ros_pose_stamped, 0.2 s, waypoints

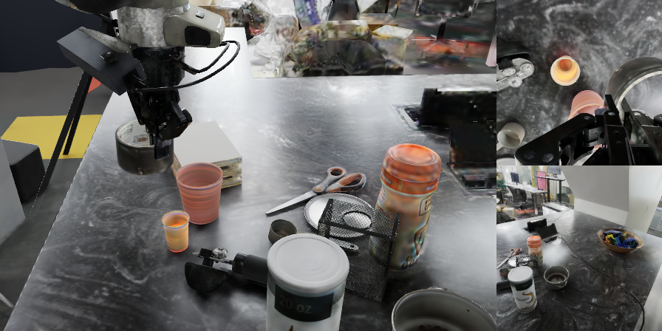R 367 342 147, -6 7 -100, -47 88 9, 7. Camera 353 -280 494, 20 83 -52, 97 -23 0
pose: {position: {x: 0.3667, y: 0.3424, z: 0.1474}, orientation: {x: 0.243, y: -0.969, z: -0.042, w: 0.021}}
gripper: {position: 0.0071}

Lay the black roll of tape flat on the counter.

pose: {position: {x: 0.3399, y: 0.2803, z: 0.1421}, orientation: {x: 0.243, y: -0.969, z: -0.032, w: 0.009}}
gripper: {position: 0.0004}
